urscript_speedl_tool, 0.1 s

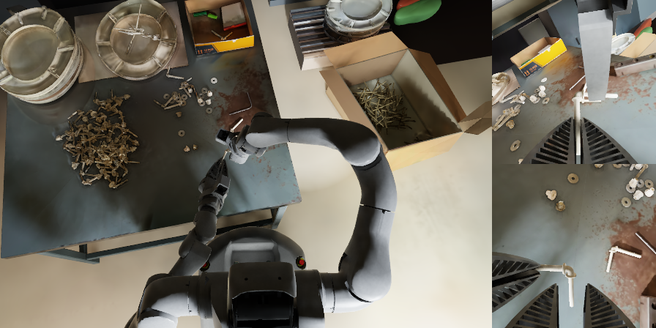R -48 1237 504, -18 94 28, 43 -18 88, 32. L -99 1257 468, 13 45 89, 84 42 -33, 6. Camera 1389, 0 94 34, 100 0 0

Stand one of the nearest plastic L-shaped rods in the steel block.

speedl(in_tool([0.000, -0.009, 0.038, -0.02, 0.02, -0.03]), a=5) # right
rq_move(183) # right
speedl(in_tool([0.000, 0.000, 0.000, 0.00, 0.00, 0.00]), a=5) # left
rq_move(255) # left
